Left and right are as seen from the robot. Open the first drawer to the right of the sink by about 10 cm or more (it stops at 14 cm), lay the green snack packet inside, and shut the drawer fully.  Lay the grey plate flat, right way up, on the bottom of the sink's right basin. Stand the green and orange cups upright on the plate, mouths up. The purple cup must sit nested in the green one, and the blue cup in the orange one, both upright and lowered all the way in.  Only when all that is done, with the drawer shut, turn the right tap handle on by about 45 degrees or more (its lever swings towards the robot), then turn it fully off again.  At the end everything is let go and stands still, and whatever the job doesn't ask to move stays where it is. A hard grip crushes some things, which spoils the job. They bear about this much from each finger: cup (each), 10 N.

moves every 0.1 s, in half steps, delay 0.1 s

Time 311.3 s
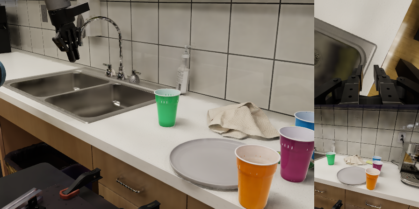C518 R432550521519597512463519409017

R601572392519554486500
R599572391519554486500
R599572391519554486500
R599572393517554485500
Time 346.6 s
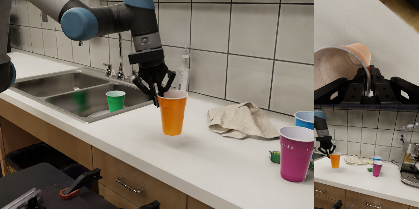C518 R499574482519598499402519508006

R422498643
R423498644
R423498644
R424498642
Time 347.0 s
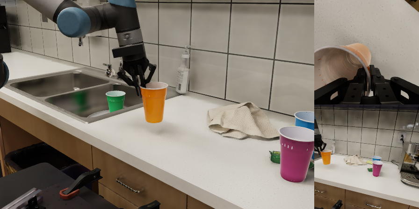C518 R485574508519598499402519508006

R422498641
R422498641
R422498643
R423498644
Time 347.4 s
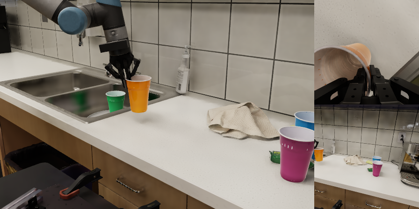C518 R471574534519598499402519508006

R422500643
R422500643
R422500643
R424500642
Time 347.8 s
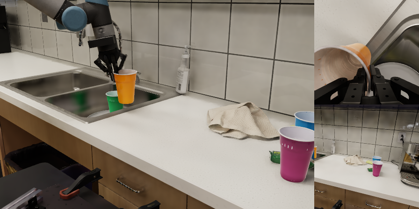C518 R457575560519598499402519508006

R424502642
R430516632
R437528621
R455566586
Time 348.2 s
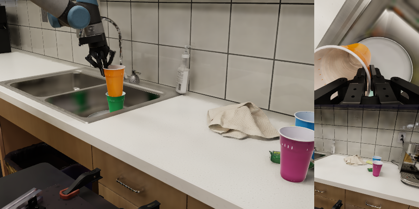C518 R444576584519598499402519508006

R469592561
R487628527
R495640513
R500618500
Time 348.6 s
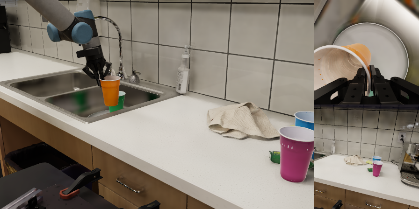C518 R439593594520598499402520508006

R501586498
R499540497
R499520497
hold
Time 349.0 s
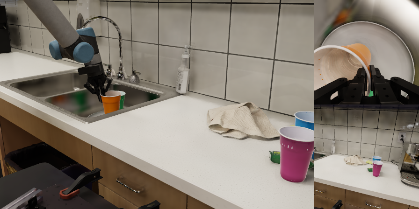C518 R439607595520598499402520508006

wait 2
R500510500
R500522500
R500530500
R498532499
R498530499
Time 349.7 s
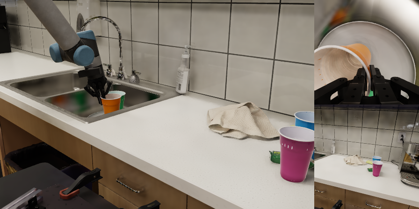C518 R439611595519598499402519508006

R497530501
R497518501
R497508501
R498502499500500500516
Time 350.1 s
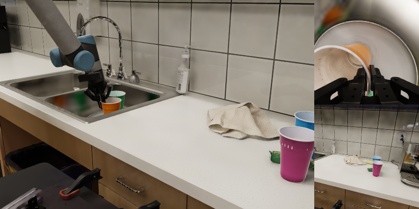C518 R439615595519598499402519508006

R500500500500500500516
R500500500500500500515
hold
hold
